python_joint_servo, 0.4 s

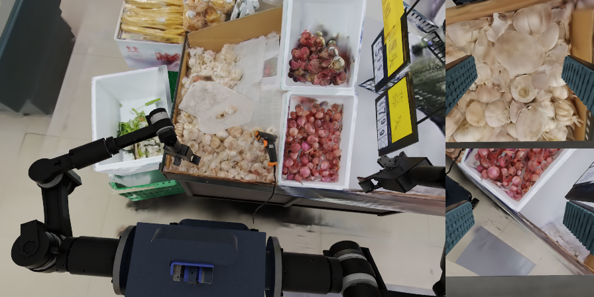R joints 51 -3 -110 101 123 -20, 300 -498 453, 29 -1 -96, 61 -77 20, 84. L joints 9 66 -85 101 -81 -46, 396 132 91, 8 -5 -100, 26 96 -3, 83. Camera 54 -45 1295, 32 1 -95, 7 -100 1
right.servo_j([0.890, -0.053, -1.921, 1.755, 2.141, -0.345])
right.gripper.move(0.084)
left.servo_j([0.161, 1.151, -1.477, 1.760, -1.412, -0.805])
left.gripper.move(0.083)

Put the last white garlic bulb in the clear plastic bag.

left.servo_j([0.206, 1.182, -1.443, 1.807, -1.400, -0.817])
left.gripper.move(0.084)
